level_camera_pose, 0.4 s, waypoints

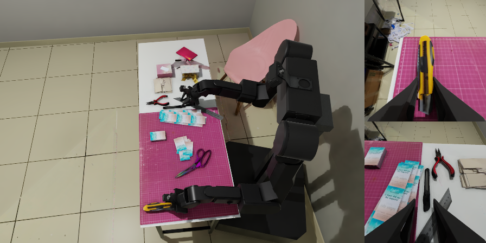R 2 1176 866, -70 71 -9, -13 0 99, 37. L -66 1202 304, -70 71 -8, -10 1 99, 30. Camera 1223, 0 85 53, 100 0 0
R501794466430571491487500599037 L484801326430571492490501599030

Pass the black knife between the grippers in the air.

R501794467430571492488500599038 L484801326430571493490500600048
